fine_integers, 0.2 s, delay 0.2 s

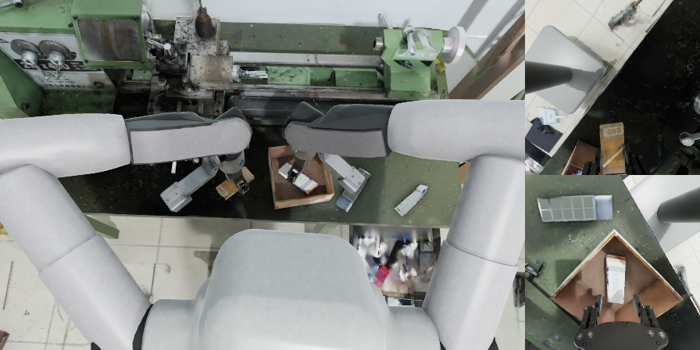R 367 -46 87, 0 0 -100, -80 59 0, 49. L 315 115 135, 0 0 -100, 76 64 0, 37. Camera 61 39 971, 31 1 -95, 4 -100 0
36742,-4576,8719,-14132,28008,-6,4945,31528,11475,13501,-13229,-28461,-34,3742

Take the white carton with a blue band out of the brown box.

36661,-4623,5953,-14108,28040,12,4802,31530,11497,13491,-13231,-28463,-43,2504
